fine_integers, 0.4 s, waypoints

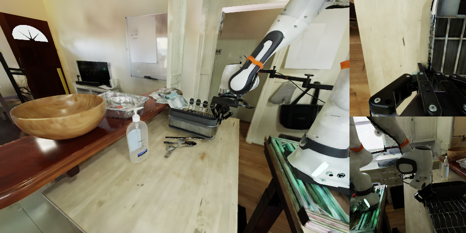R 401 -163 97, 0 0 -100, 100 -6 0, 8. Camera 395 611 464, 34 -84 -43, -92 -40 4
40094,-16266,9693,22885,21494,7,772

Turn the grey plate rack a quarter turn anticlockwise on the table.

33142,-29389,10740,17673,25936,49,25
